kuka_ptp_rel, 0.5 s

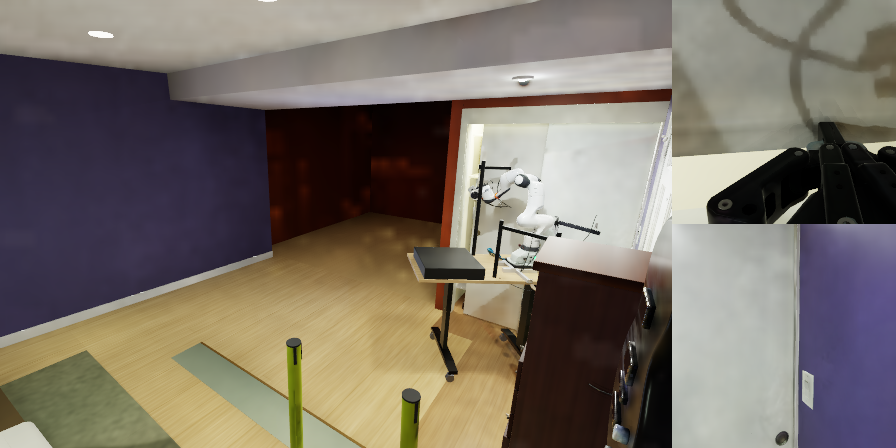R joints 84 14 35 -110 -112 121 34, 734 192 475, 91 -39 -11, -10 5 -99, 0. Camera -2634 1396 1067, 96 5 -26, 5 -100 0

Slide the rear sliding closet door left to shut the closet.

PTP_REL {A1 2.97, A2 5.22, A3 0.13, A4 6.30, A5 -0.43, A6 -2.23, A7 -2.40}
GRIP(0.0)
